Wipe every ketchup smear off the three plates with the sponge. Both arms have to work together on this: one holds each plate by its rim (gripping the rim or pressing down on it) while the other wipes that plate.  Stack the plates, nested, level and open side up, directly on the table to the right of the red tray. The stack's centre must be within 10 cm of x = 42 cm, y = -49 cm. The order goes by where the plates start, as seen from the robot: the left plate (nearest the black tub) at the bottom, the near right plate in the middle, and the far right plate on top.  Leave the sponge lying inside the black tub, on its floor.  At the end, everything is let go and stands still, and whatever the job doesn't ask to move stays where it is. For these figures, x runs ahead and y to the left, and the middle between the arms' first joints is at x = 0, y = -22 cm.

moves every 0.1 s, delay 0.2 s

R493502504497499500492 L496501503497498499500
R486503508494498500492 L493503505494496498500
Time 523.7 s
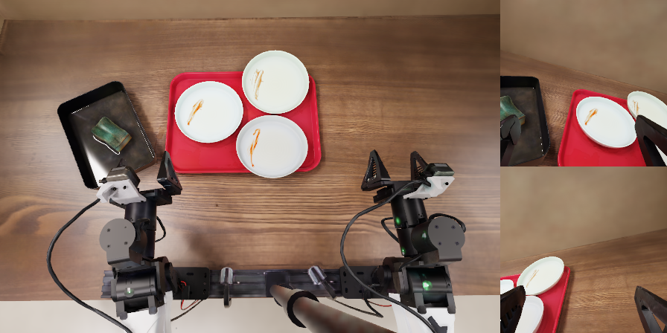C572 R569653313494504600597525505093 L442655310493508599597475508093

R471506518485497500489 L484504512487491495500
R462502525479498501493 L476497516484487494500
R453495533475499501489 L465494524481483493493
R450489539476501502492 L458496529481481493493
R446490542475500503489 L453500532480479493495
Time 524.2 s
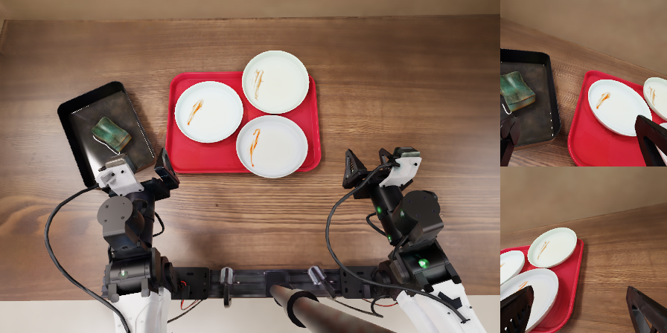C572 R555662318482530594596525510077 L438662314487531594594473522092

R442492542474499504492 L452501533479479493500
R438494543473498506489 L451503534479479493500
R432493544474496508492 L451503534479478493500
R428498543473495509489 L454504532480478494495
R425503540471493509492 L457505530479478494495
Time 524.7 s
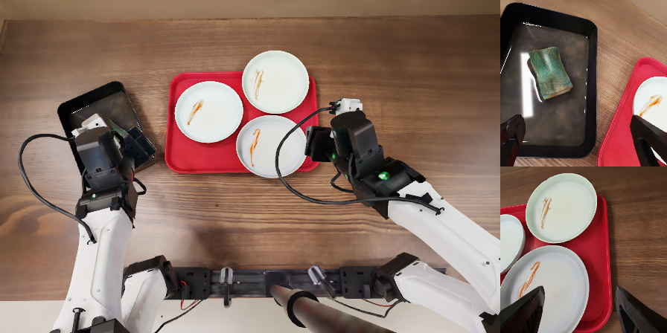C572 R534668333482572568597522502059 L422671326473568568581479554086

R425507539471492509489 L463504525480479495495
R425509538471492510492 L468502522482479496500
R432509533472492510489 L475498517488483498500
R438509529474492510492 L479496515493486500500
R452505521482494510489 L485494509498491502500
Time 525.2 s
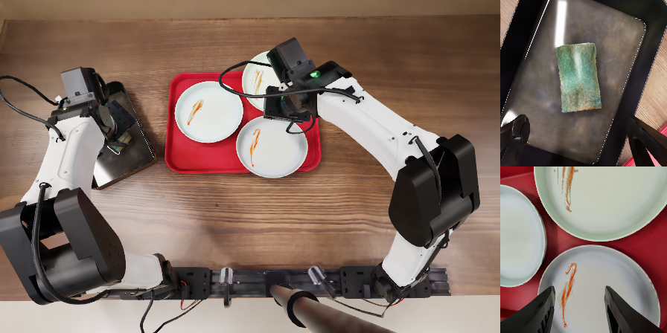C572 R509677348479595524597523496041 L410678334470591529565497576079

R462501518490495510492 L488493507501494502500
R476496509496497508500 L491493504502496502500
R483493507500497507500 L492493505502497502500
R490493503501498505500 L492494505502497502500
R492494503501498504500 L492494505502497502500
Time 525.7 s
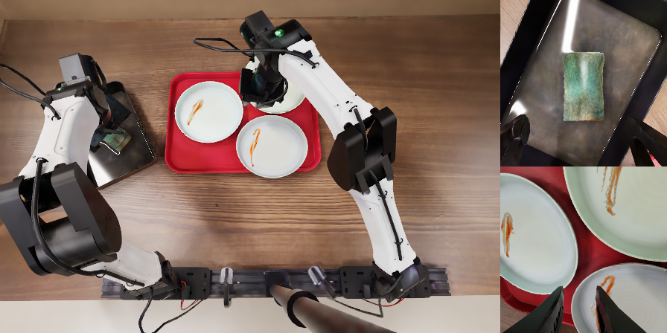C572 R496681354473596500596527494028 L407678336469593521559501581079

R493497502500498503500 L493495503
R494497502501498503500 L496497502
R495498502 L498499501
R497499501
hold
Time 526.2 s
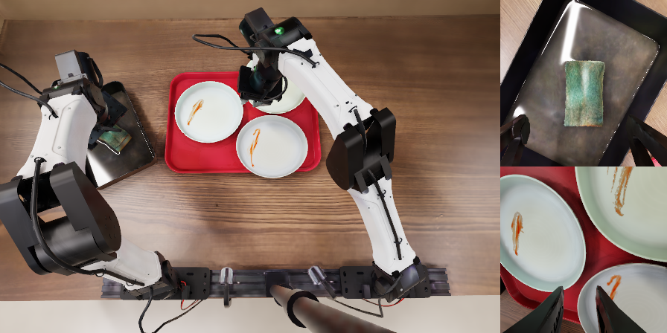C572 R494680355470595500595530495028 L406677337467592522556501583079

hold
hold
hold
hold
hold
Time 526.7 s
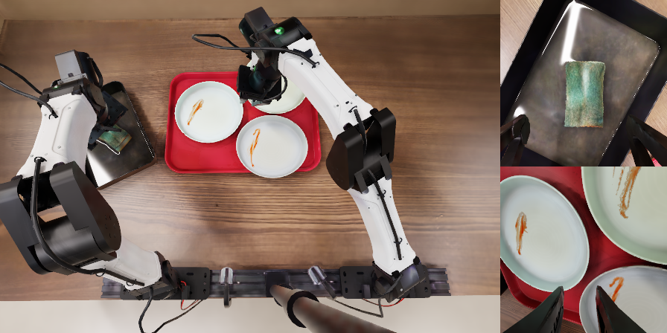C572 R494680355468595501595532496028 L405677337466592522556501583079

R500508501500500499493 L502509501
R500515503500500499493 L503518502500501500500
R499530503 L501535503
R498543501 L501553500496502499500
R497547497497500497500 L499557496494503498500
R496544494496500497500 L497552493494503498500
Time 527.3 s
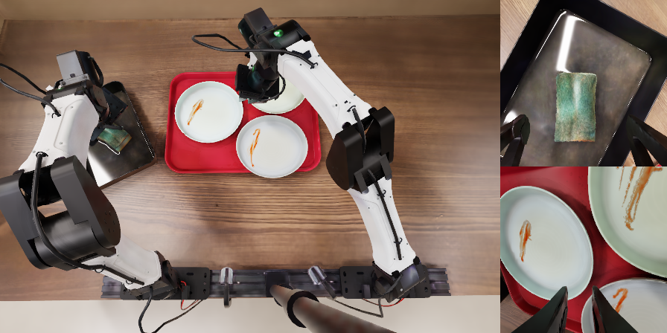C572 R492683358466594504594534497021 L404680341465590527556497583079

R498533493496500497500 L498536493495503498500
R499523495497501497500 L501526493496503498500
R501516496498501498500 L505518492496503498500
R503513497498502498500 L506514492497503498500
R504511495497502497500 L507512491497503498500
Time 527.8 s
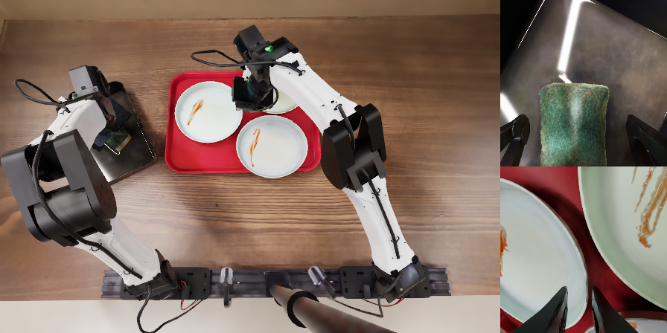C572 R489694358467594503594533499021 L401694343465590524556500583079

R504508496498502498500 L507512491497503498500
R503508497498502498500 L507512490496503497500
R503508496498502498500 L507512490496503498500
R503505498498502498500 L506510492497502498500
R503504498 L504506495
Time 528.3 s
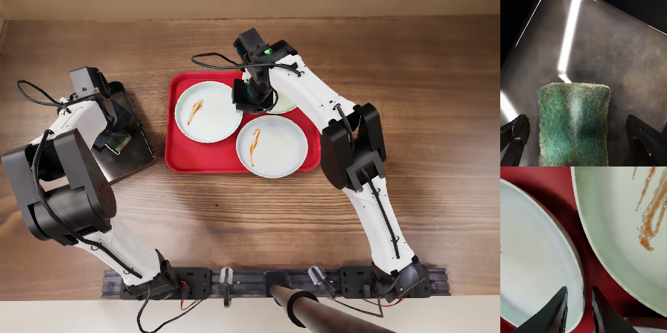C572 R490696357467594502594533498021 L401695342465591524557500582079

R502503499 L503502499
R501503500
R501502500
hold
hold
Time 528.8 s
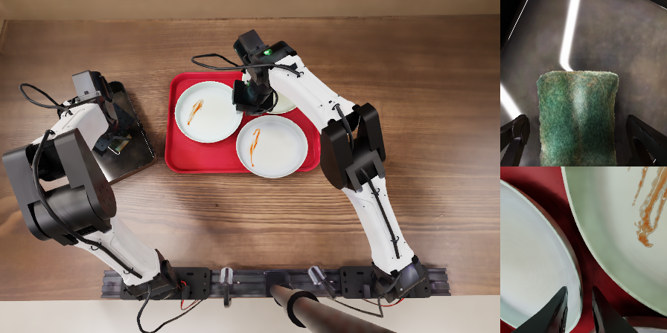C572 R490697357468595501595532496021 L402697340467592523558501582079

R500498502
R500498502
R499498502
R499497502
R499497502
R499497502
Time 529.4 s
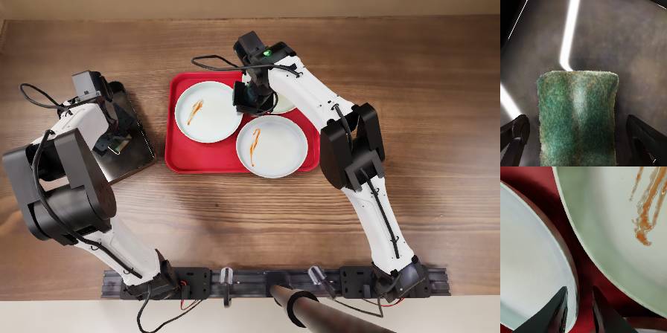C572 R490697356469595500595531496021 L402697340467592523558501581079

R499497502501500501479 L500500500500500500460
R499497502501500501479 L500500500500500500460
R499497502501500501495 L500500500500500500477
R499497502 L499500500500500500491
R499497502 L499500500500500500491
R499497502 L500500500500500500492
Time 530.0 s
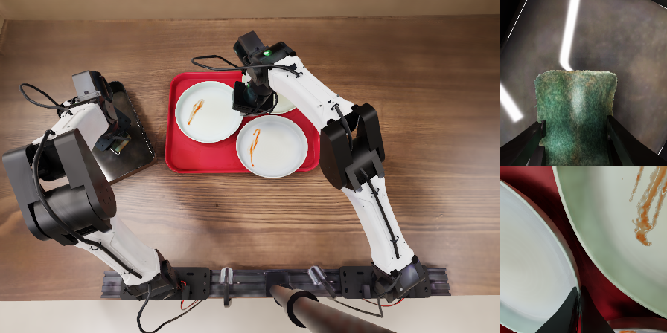C572 R490697356469595500595531496003 L402697340467592523558501581044

R499497502 L500493500
R499497502 L500487500
R499498502 L499468501
R500498501 L498449504
R500498501 L497435509505500502490
L494424518510500504490
L506435524512506504490
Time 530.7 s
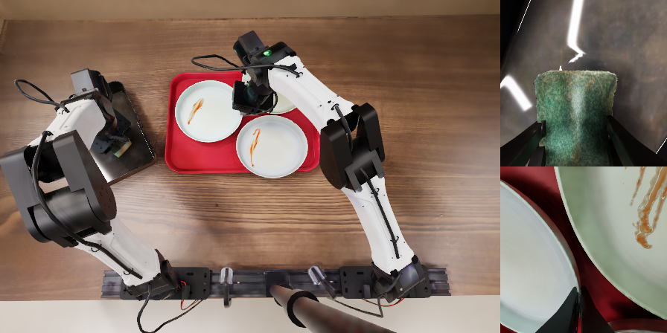C572 R490697357469595501595531496003 L404694336470594514558507581043

L521453525511511503490
L544469527508522502490
L559476529506530501490
L566478529506535501490
L568479528506537500490
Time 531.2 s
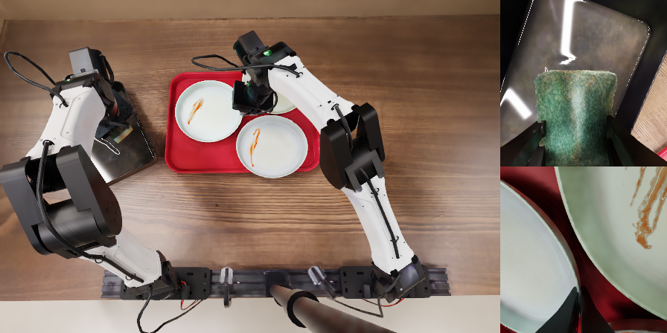C572 R490697357469595501595531496003 L412681342472593522568504573043

L569483525505538500490
L569484525505539500490
L566491525505539500490
L564498526505540499490
L554506524504539499490
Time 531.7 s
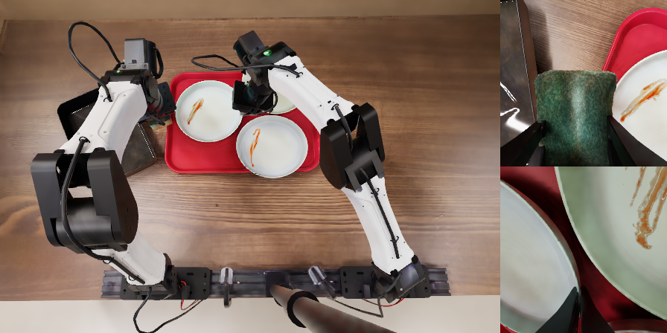C572 R490697357469595501595531496003 L439680351486593534594502533043

L545512520502539499490
L532507517503532499490
L524501516504525499490
L517493515506517499490
L512489514506510499490
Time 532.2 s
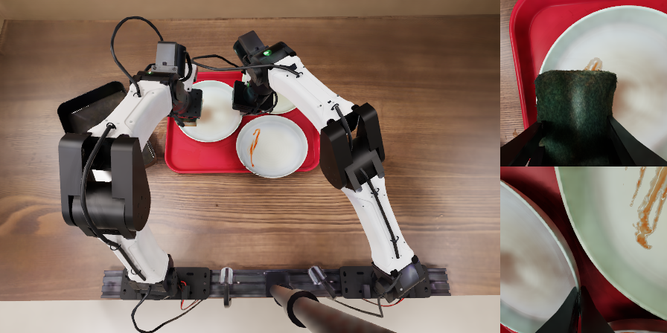C572 R490697357469595501595531496003 L456688355503594535599500489043

L509487513505506498490
L507487511504504498490
L507487511504503498490
L506487512505502499490
L505489510504502499490
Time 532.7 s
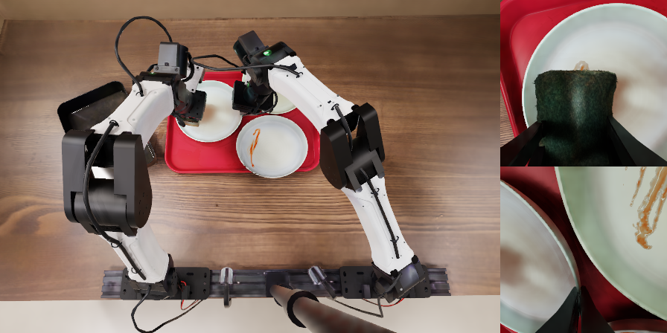C572 R490697357469595501595531496003 L458688356507593535598500480043

L504493506
L502495504
L501498502
hold
hold
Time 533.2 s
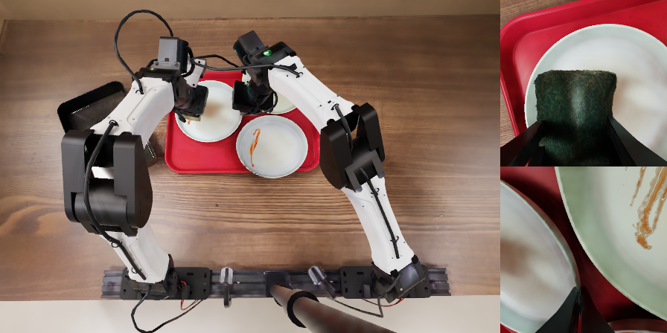C572 R490697357469595501595531496003 L460686359509592538597500478043

L500505501
L500511501
L500526500501500500490
L500541496
L499549487496500501490
L499549483494500501490
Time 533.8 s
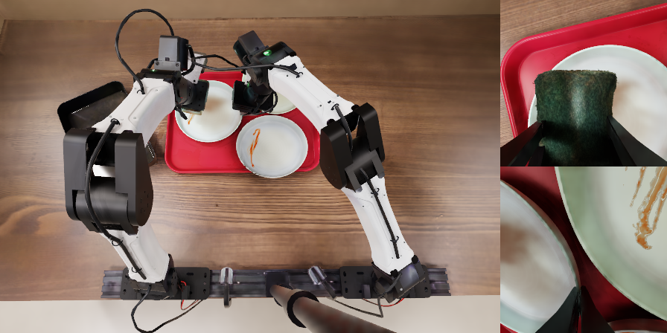C572 R490697357469595501595531496003 L460686364510589545597501478043

L504531489494500501490
L510517497495500501490
L515512500495499501490
L518511501496499500490
L506513494495498500490
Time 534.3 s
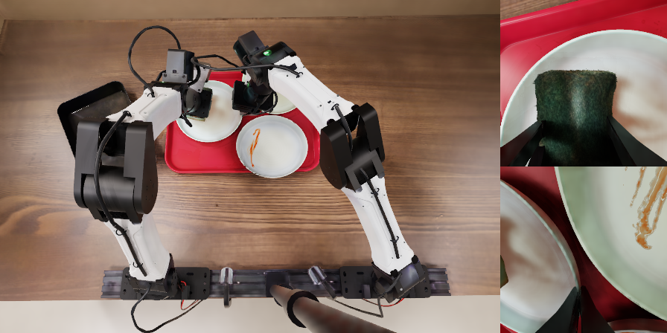C572 R490697357469595501595531496003 L462695364509589545597502477043

L493513488495497500490
L482513483495497500490
L476513477495497500490
L481514470495498500490
L487513465494497501490
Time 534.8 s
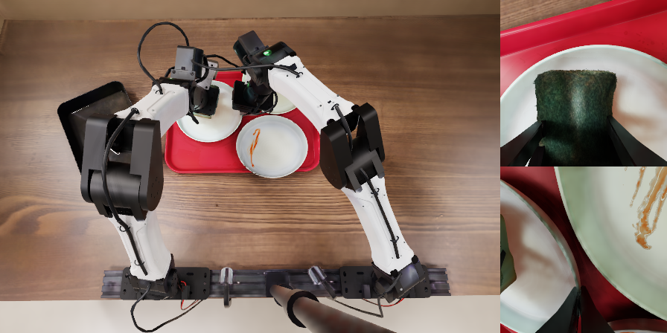C572 R490697357469595501595531496003 L465696365511588545597501475043

L494514464494497502490
L499514465494497502490
L493513475494497502490
L488513485494497502490
L484512494494497502490
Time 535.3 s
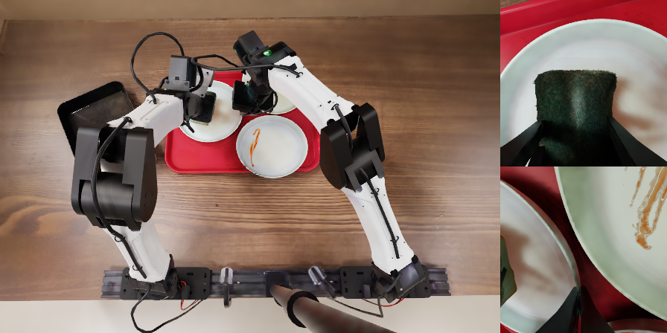C572 R490697357469595501595531496003 L464696360512588546597500475043

L483512500494497502490
L491511507495497501490
L500510510496497502490
L506511507496497502490
L508512503496497502490
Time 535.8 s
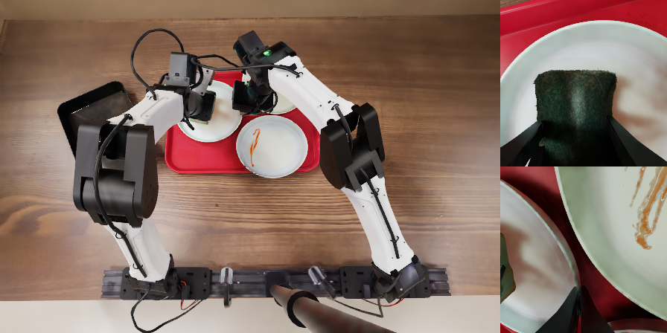C572 R490697357469595501595531496003 L463696362512589544597500475043

L501512496496497501490
L491513490496497501490
L481513484496497500490
L476513478496497500490
L481513471495497501490
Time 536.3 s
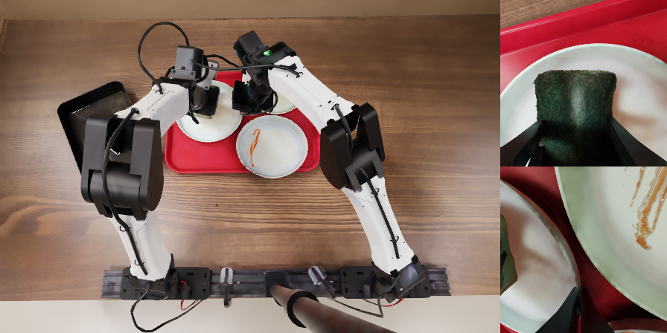C572 R490697357469595501595531496003 L465696365511589545597501475043

L486512465494497502490
L492513464494497503490
L497514465494497503490
L496498471494497503490
L495482476494497503490
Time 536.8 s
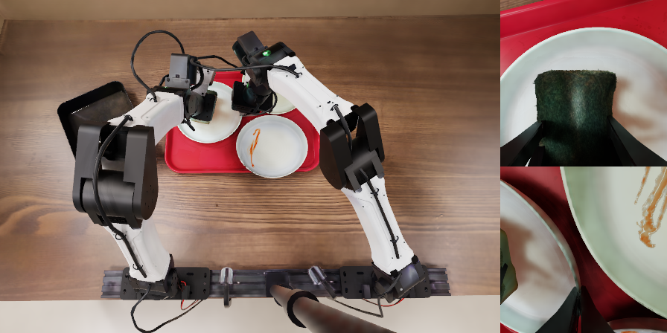C572 R490697356469595501595531497003 L464695361513588546597499475043

L494458483496497502490
L495437494501496501490
L488433506507496500490
L479441508508497500490
L458464499504497501490
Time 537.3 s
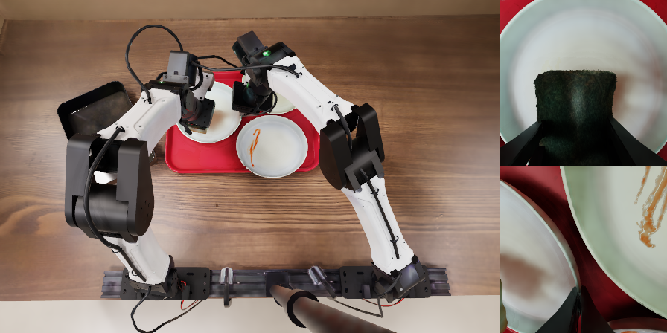C572 R490697356469595501595531497003 L464687353511593536597498475043

L439480494
L437485492500499501490
L445484492
L464483496502503500490
L476486497502503500490
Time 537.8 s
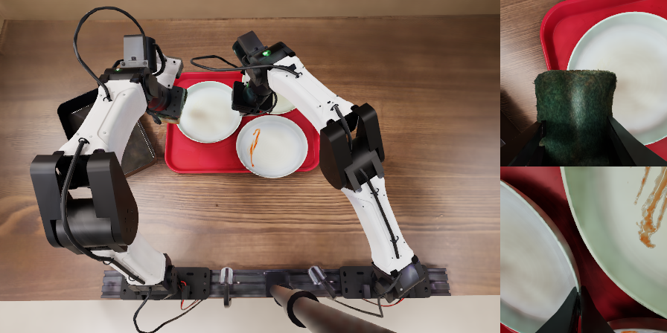C572 R490697356469595501595531497003 L446678353509593537598499480043

L488489498502503500490
L493492497
L495493496
L495493497
L495493497
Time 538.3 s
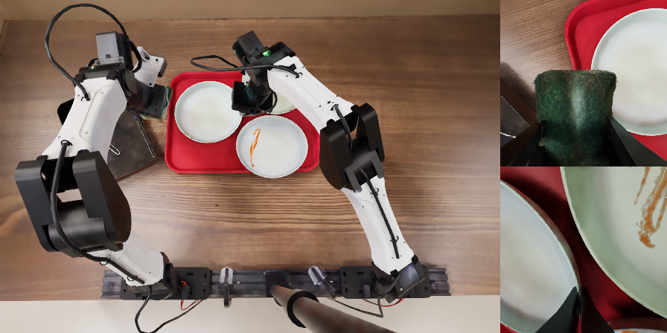C572 R490697356469595501595531497003 L439676353510592538597499476043

L495493497
L495493498
L497493499
L499493499
L500494500
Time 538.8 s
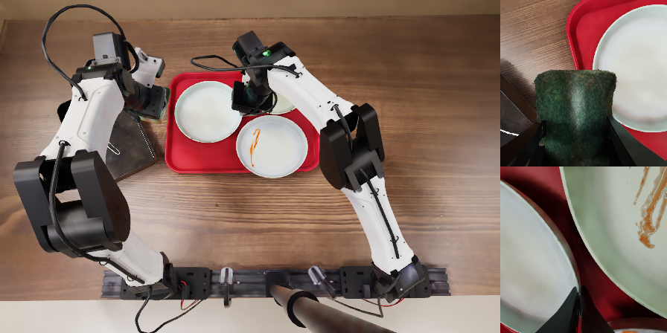C572 R490697356469595501595531496003 L438676352510592537597499477043

L500497500
hold
hold
hold
R500494500
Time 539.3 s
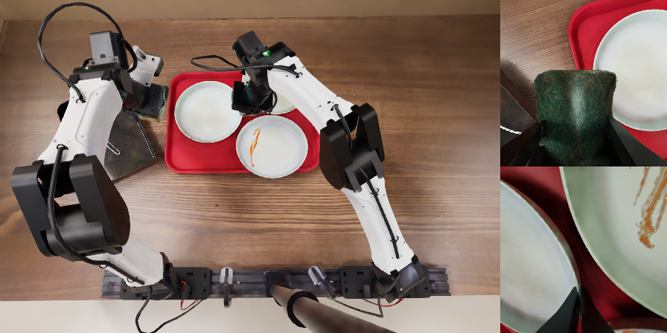C572 R490697356469595501595531496003 L437674352510592539597499477043

R500487500
R501471499
R501459498
R503456497
R505458496
R525474493
R544489494
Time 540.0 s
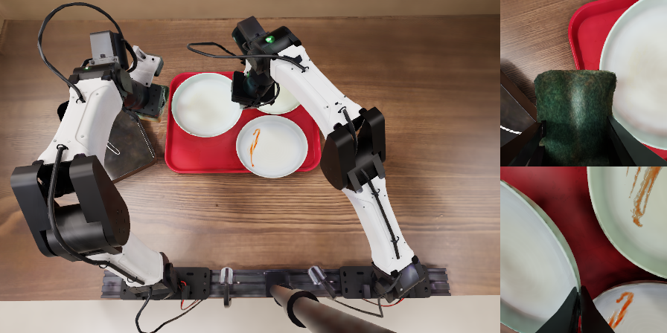C572 R491684355469595501595531496003 L437674352510592539597499477043

R568502494
R581511496496499498498
R583515495495497498498
R579514493495495499498
R575512492496494501498
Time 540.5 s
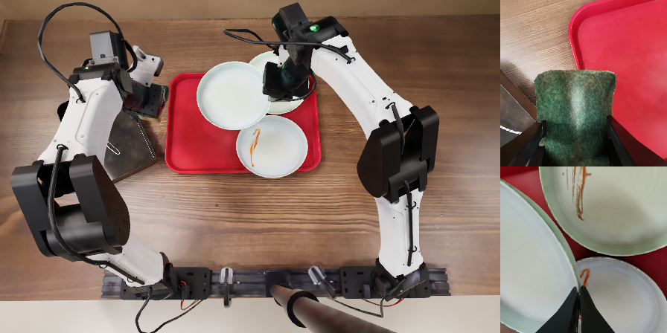C572 R512676355469595505595531493003 L437674352510592539597499477043

R574510492497494501498
R575510491496494502498
R574510489496494502498
R574512488495493502498
R572512488496493503498
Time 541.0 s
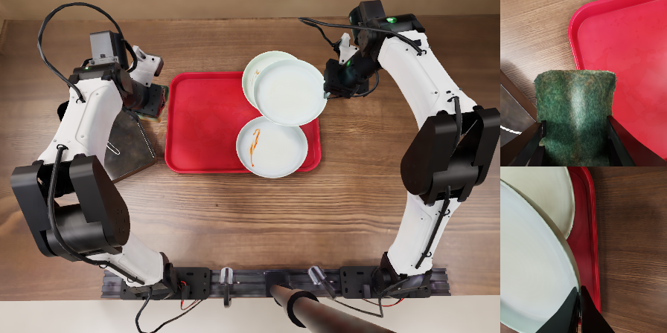C572 R546676357471595506595530491003 L437674352510592539597499477043

R571511490496493503498
R571510494497493503498
R569517499498493504498
R567531500497494504498
R547552496495494504498
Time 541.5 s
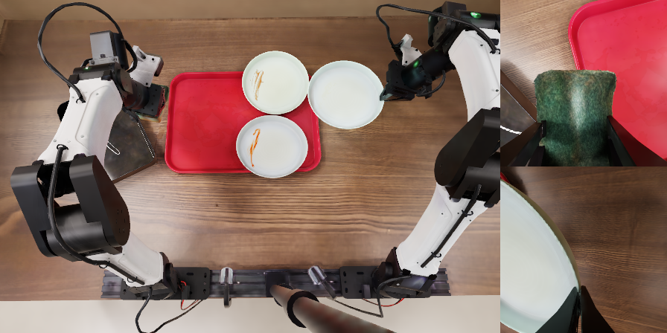C572 R579674355472596506595528490003 L437674352510592539597499477043

R528564495495494504498
R509564493494494504498
R498565485490495505498
R494558483490496506498
R494550483490497505498
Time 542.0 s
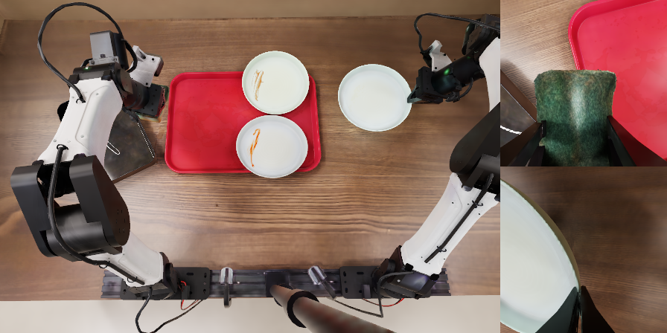C572 R597684358473596509596528494003 L437674352510592539597499477043

R494540483491498505498
R495534484491498505498
R495531484491498505498
R495530484491498505498
R495530484491498505498
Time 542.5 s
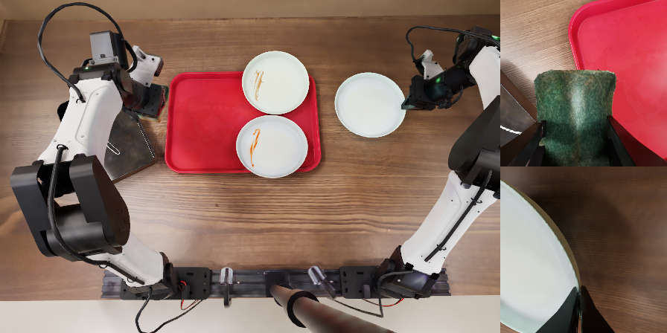C572 R597691358473596508596528495003 L437674352510592539597499477043

R495530484491498505498
R495526486492499505498
R497516491495500504498
R499505497
R499503497
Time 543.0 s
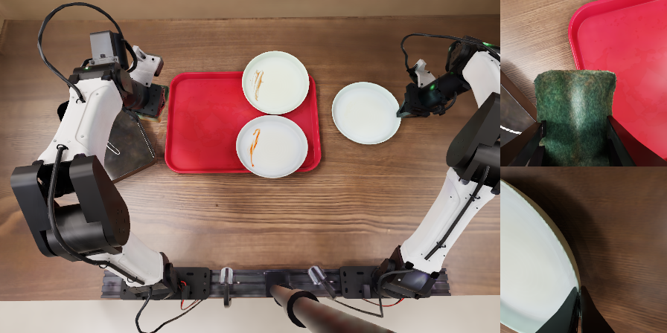C572 R596698355469595502595531495003 L437674352510592539597499477043

R499503497
R499503497
R499503498
R499503498
R500503498
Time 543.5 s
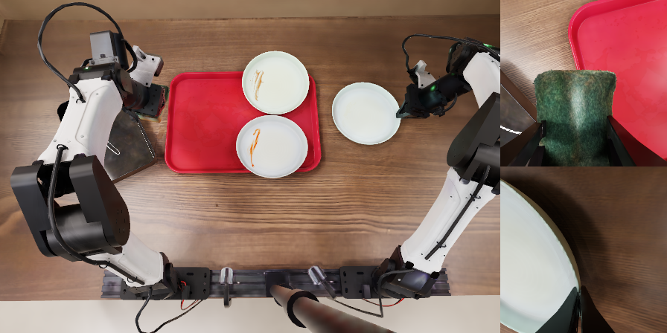C572 R596698355468595502595532495003 L437674352510592539597499477043

R500503498
R500502498
R500502498
R500502499
R500502499
R500502499
R501502499
R501502499
R500502499
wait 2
R500501500500500499526
R500501500500500499526
R500499502500500500516
R500500500500500500500
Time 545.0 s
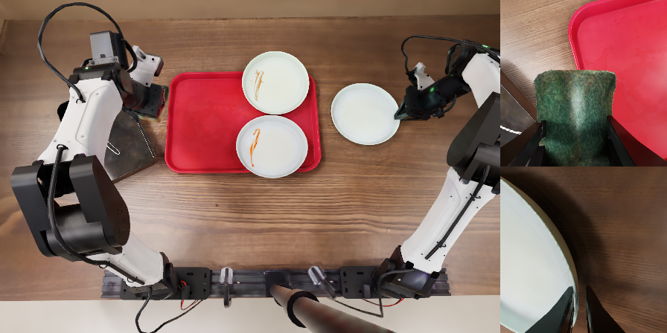C572 R595699354467594500594533494019 L437674352510592539597499477043

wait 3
R500491500
R500482500
R500459501
R502436508504500499500
R504430519509500498500
R503435522512500497500
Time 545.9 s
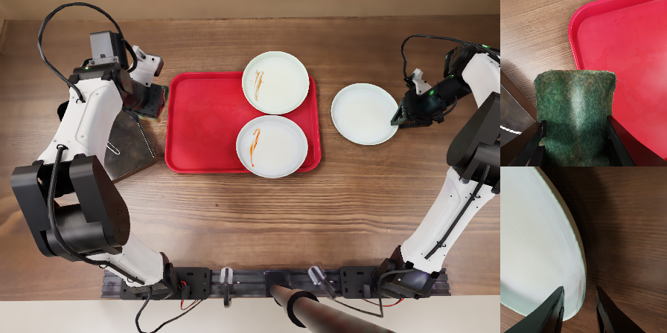C572 R594696348465593490593535491027 L437674352510592539597499477043

R481452508512501497500
R460464497511502497500
R437467483508505497500
R425465479506508498500
R424467478505512498500
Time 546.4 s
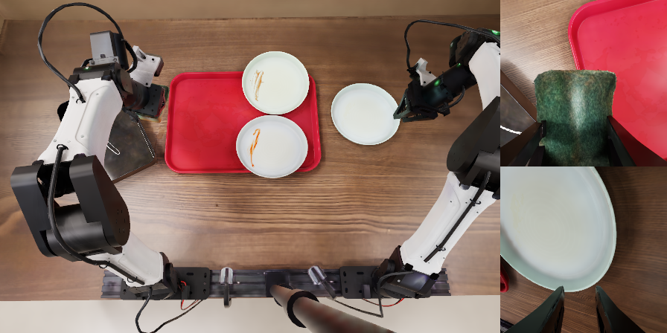C572 R588686346466594491594533492027 L437674352510592539597499477043

R426470477504516499500
R426472476503517499500
R425473476502518500500
R433474480502519500500
R442475484502520500500
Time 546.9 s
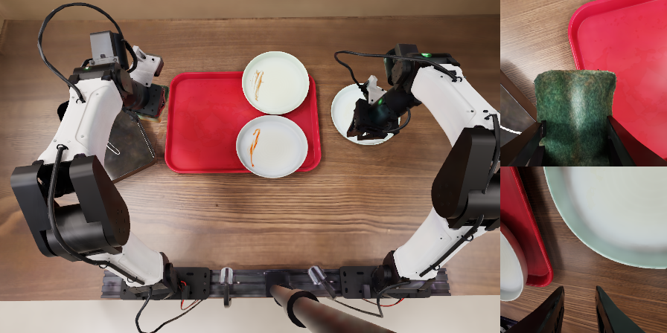C572 R556684333471595491595528486027 L437674352510592539597499477043

R459476491502518500500
R470476497503516501500
R483476503505512502500
R490476506507509503500
R494475508508506503500
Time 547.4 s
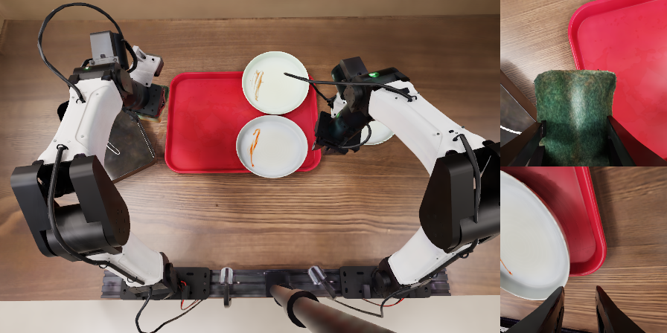C572 R537683324473596489593523470027 L437674352510592539597499477043

R494475508508504503500
R494475508509502503500
R494475508509502503500
R494478508508501503500
R496486506505501502500
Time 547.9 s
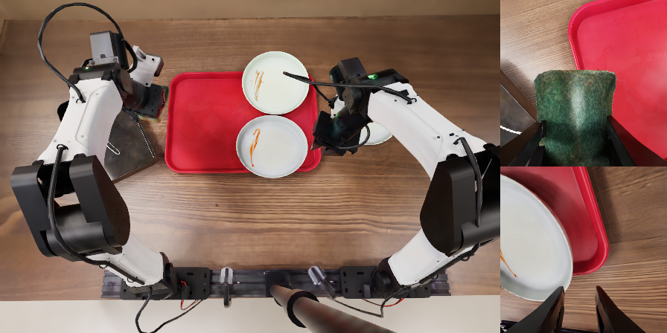C572 R537682324473596491591523466027 L437674352510592539597499477043

R497493505
R497495505
R498495504
R498495504
R498495504
